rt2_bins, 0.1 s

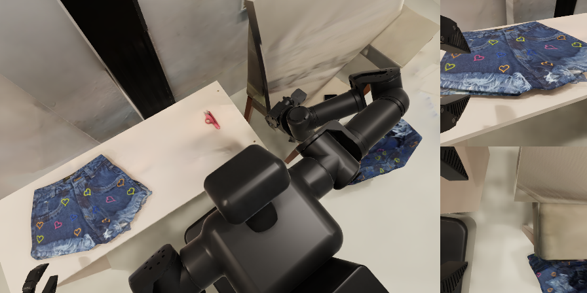R 203 -383 -5, -6 -18 -98, -99 -14 9, 108. L 268 630 119, 65 -33 -69, -62 29 -73, 60. Camera 36 84 1038, 25 -19 -95, -60 -80 0

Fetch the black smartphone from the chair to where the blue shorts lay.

0 128 108 110 121 125 125 1 128 128 128 128 128 128 113
